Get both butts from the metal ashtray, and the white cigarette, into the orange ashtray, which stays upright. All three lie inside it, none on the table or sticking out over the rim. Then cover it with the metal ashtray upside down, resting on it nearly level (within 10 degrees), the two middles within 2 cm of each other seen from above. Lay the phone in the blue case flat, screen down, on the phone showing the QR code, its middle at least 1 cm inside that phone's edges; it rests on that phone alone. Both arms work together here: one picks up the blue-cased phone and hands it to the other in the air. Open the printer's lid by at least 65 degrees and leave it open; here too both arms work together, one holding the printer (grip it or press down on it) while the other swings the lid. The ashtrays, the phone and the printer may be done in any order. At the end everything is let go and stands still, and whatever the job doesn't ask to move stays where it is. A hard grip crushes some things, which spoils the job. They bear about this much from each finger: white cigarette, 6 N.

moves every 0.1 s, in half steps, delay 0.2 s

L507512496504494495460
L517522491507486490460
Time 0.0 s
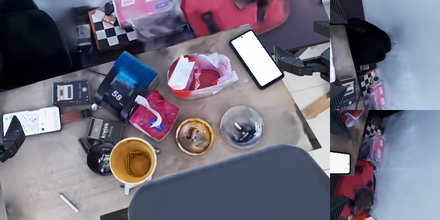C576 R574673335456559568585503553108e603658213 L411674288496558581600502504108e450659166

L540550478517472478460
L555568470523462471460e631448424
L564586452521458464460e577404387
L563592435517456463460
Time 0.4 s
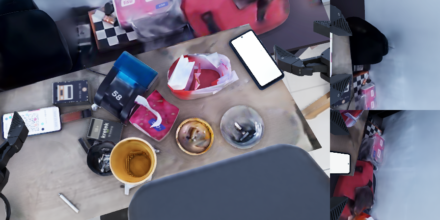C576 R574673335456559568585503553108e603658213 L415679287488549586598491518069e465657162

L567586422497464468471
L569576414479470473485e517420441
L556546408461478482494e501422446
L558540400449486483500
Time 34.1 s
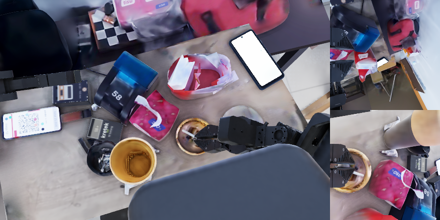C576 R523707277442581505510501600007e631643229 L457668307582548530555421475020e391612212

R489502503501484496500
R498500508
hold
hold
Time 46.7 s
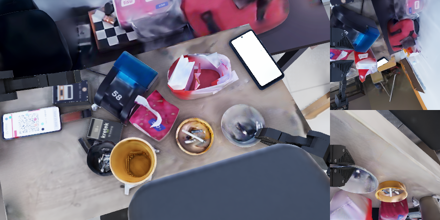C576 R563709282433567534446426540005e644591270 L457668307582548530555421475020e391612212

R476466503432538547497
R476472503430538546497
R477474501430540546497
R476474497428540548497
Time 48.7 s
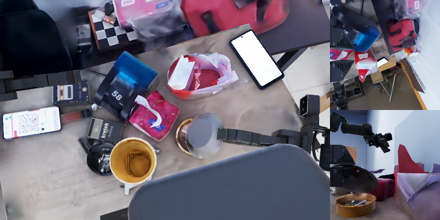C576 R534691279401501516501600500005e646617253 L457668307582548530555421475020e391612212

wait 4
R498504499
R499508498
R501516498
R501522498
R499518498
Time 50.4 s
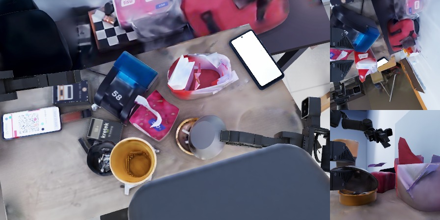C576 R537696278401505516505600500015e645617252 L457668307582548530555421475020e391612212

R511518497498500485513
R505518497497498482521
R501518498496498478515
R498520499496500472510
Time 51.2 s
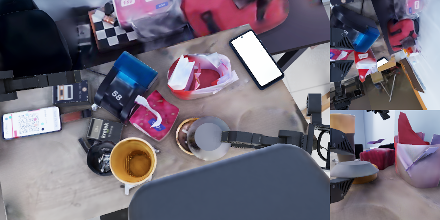C576 R539705278408535515535594495045e647608258 L457668307582548530555421475020e391612212

R487510502497500480500
R482506503498500487500
R478502504500500494500
R476502503
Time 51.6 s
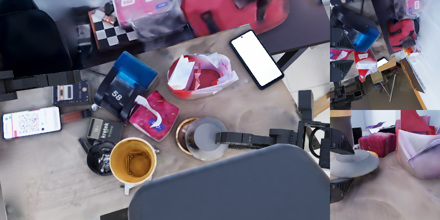C576 R537709278415551513551586492045e647607259 L457668307582548530555421475020e391612212

R478500504
R482500505
R486500504
R493502502
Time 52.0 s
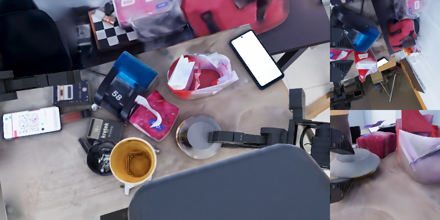C576 R533709278416553513552585492045e646611257 L457668307582548530555421475020e391612212

hold
R507506498
R511508497
R520506495
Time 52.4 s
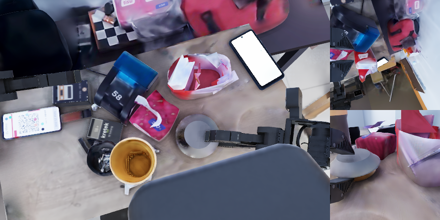C576 R532709279416553513552585492045e646612256 L457668307582548530555421475020e391612212

R529504494
R536500492
R536496492
R528490490
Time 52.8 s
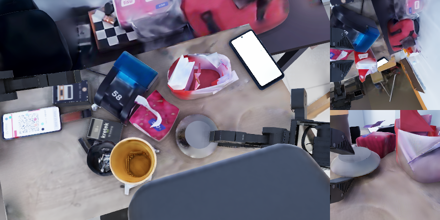C576 R534709279416552514552585493045e646610257 L457668307582548530555421475020e391612212

R519486491
R510492493
R506498493
R504500495
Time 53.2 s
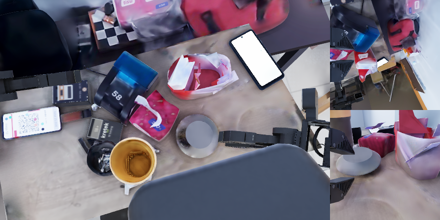C576 R540707278416552514552585493045e646603262 L457668307582548530555421475020e391612212

R503502497
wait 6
R503490497501490498500
R506480495503480497500
R504482495510460493540
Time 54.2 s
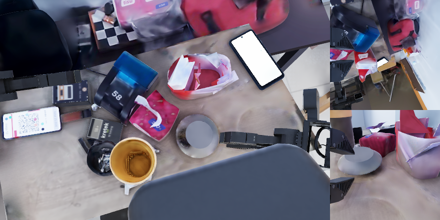C576 R540707278416553513552585492045e646602263 L457668307582548530555421475020e391612212

R501492488514444489540
R493512502523442480540
R480526513532446476536
R464518523536450475524
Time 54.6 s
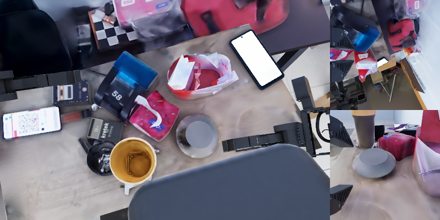C576 R542706272421560489558580515078e645598267 L457668307582548530555421475020e391612212

R461510532539452474515
R456500535541450474506
R460502530541448474500
R464504523541448474500
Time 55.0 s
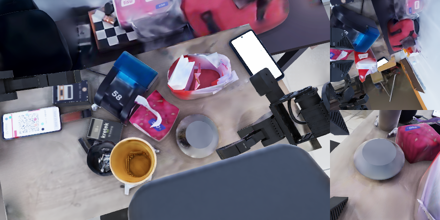C576 R540712274444580479561557555108e642618262 L457668307582548530555421475020e391612212

R472508517539448474500
R476508510537450473500
R479510508535452475500
R482508503524462482500e436516556
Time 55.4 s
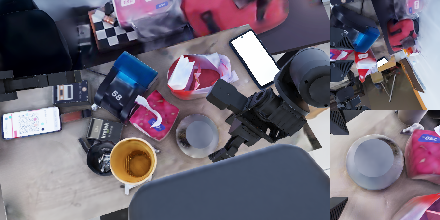C576 R537715277471595487543525586108e628636269 L457668307582548530555421475020e391612212

R485506502516476488500e460494551
R496502507510488495500
R496500501
R497498503
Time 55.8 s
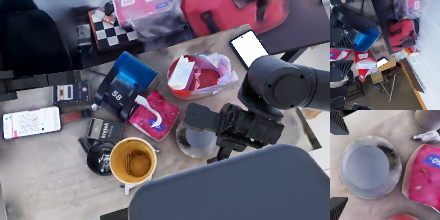C576 R535717278485599497525507597108e616641278 L457668307582548530555421475020e391612212

R499498502
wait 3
R497502503
R496508505501502498500
R494516505
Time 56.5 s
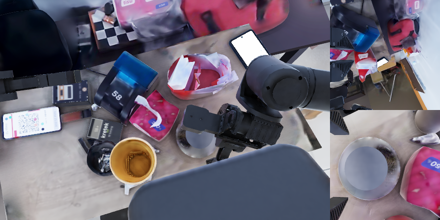C576 R535717278484599498523506597108e615641278 L457668307582548530555421475020e391612212

R491520502e496486522
R490516499e497480526
R494510507
R488504505
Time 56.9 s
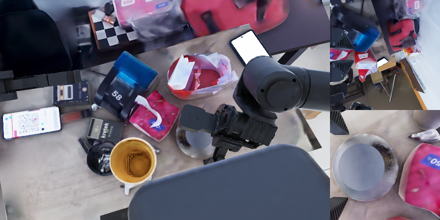C576 R533720278485599498524506597108e614640280 L457668307582548530555421475020e391612212

R482500503
R487498502e489486522
R491500502e493482523
hold
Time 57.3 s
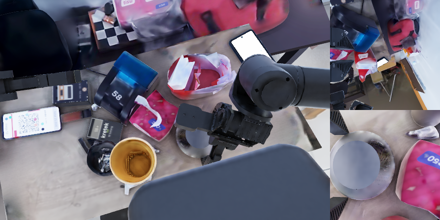C576 R531721279485599498525506597108e613639282 L457668307582548530555421475020e391612212

hold
hold
hold
R498500499500500500492
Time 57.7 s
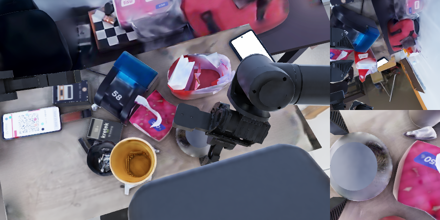C576 R531721280485599498524505597108e612637285 L457668307582548530555421475020e391612212

R498500499500500500492
R500500500500500500493
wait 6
R500498500
R500496500
R501492498501500498490
R500488500502500494490
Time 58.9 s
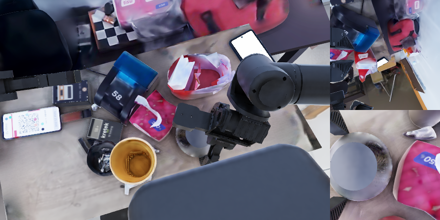C576 R531721279485599498524506597108e612637285 L457668307582548530555421475020e391612212

R496488499501500490504e471490529
R494488500502498486500e460488536
R496488505505498485500
R495490503504498487500
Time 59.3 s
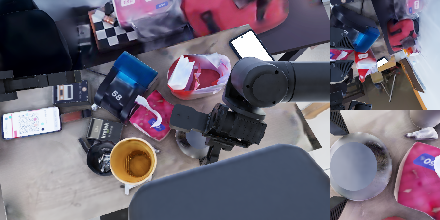C576 R531719279490599498525505597107e609637287 L457668307582548530555421475020e391612212

R496492501501498490490
R496494501500500494490e476484524
R495496503501500496504e489484517
R498496501
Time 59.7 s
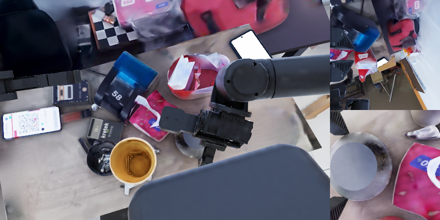C576 R531717279500600500525500597108e602636293 L457668307582548530555421475020e391612212

hold
hold
hold
R498500501
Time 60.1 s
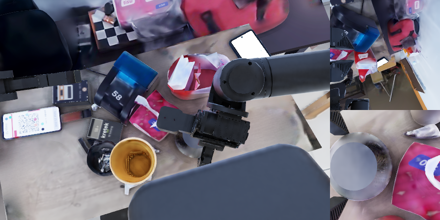C576 R531717279502600500524499597108e600634294 L457668307582548530555421475020e391612212

R498502501
R498508501
R498512499
R499512498
R501508498e500492506
R501504498e500490508
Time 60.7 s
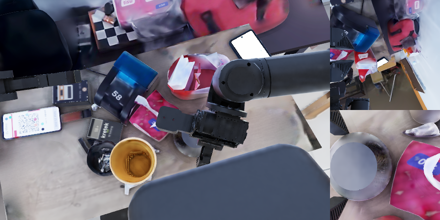C576 R530718280501600501524499597108e600634294 L457668307582548530555421475020e391612212

hold
R502502501500500500514
hold
hold
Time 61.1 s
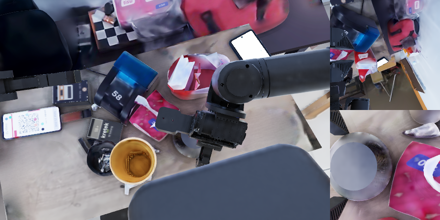C576 R530719279501600500524499597108e599634295 L457668307582548530555421475020e391612212

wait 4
R504500499
R507500498
R511494497
R516490496
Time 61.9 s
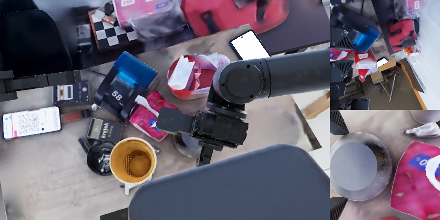C576 R531719279501600500524499597108e600633295 L457668307582548530555421475020e391612212

R516468496
R515450498
R508454502
R505466506
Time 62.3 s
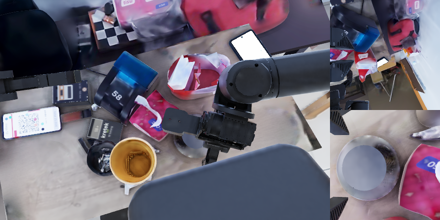C576 R534715278501600500524500597108e603631295 L457668307582548530555421475020e391612212

R501482502e502478513
R501494504e499484510
R501498504
hold
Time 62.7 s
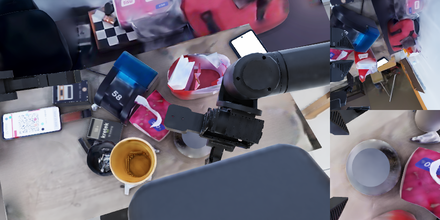C576 R535709278501600500525500597108e604628297 L457668307582548530555421475020e391612212

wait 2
R501486502502506501500
R505474506501510502500
R521468529503520505492
R537464552505528506492
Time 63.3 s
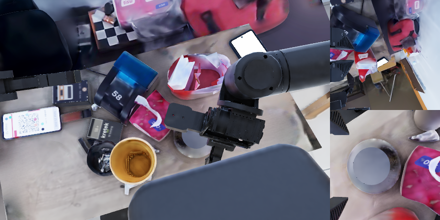C576 R535708278501600500527499596108e606626297 L457668307582548530555421475020e391612212

R558478578507534506493e583448472
R569494591506536508500e587448461
R579502600507538506500
R581506599507536504500
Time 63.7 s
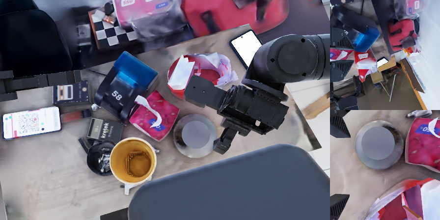C576 R543703289496600503545499589101e618618293 L457668307582548530555421475020e391612212

R581506599507536504500
R579506598505534506500
R578508598505534506500
R576510595507534504500
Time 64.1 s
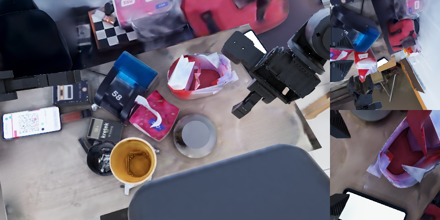C576 R558704308493599508566499575100e632610285 L457668307582548530555421475020e391612212

R558522573505532504500
R541532552505532506500
R520532525503522505500
R512528508500514500500
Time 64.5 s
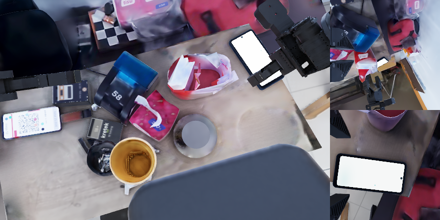C576 R571707326491599514581499558100e636606280 L457668307582548530555421475020e391612212

R502516501498506499500
R499508498
hold
hold
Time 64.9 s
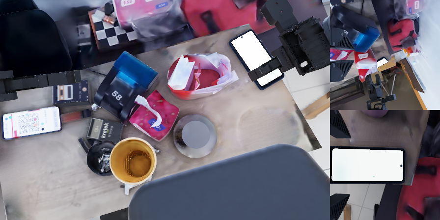C576 R573711328492598515586499551100e637607280 L457668307582548530555421475020e391612212

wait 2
R496510499
R496516501
R495528503
R494538505
R496532501
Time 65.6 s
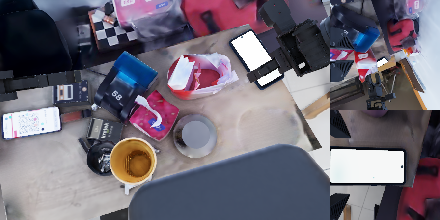C576 R572713328492598515586500551100e636608280 L457668307582548530555421475020e391612212

R498522499
R499510502499502502468
R500504500499502502468
R502500501500500500473
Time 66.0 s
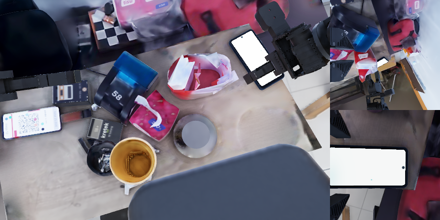C576 R572719328491599515586500551098e634610281 L457668307582548530555421475020e391612212

R502500501500500500488
R502500501500500500489
R502500501500500500489
hold
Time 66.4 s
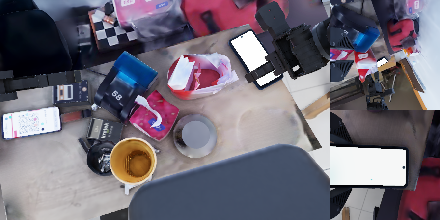C576 R572719328491598515586500550081e634610281 L457668307582548530555421475020e391612212

hold
R500486500
R500474500
R481438507498508508490
R464408510494514515490
R439384517486524527490 L503496503497498497540
R422374517481534536490 L507494504494496492540
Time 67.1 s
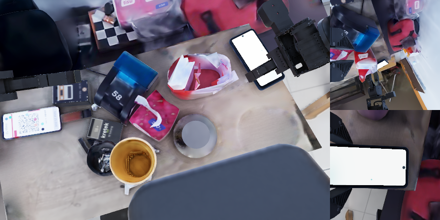C576 R569712327488599511588505547081e635608281 L457668307582548530555421475020e391612212

R415372521480538538490 L514492510486492485540
R414376516479538537490 L517490513480488482540
R404388507478538539490 L521490514479488479540
R401398502477538541490 L521490514478488477536
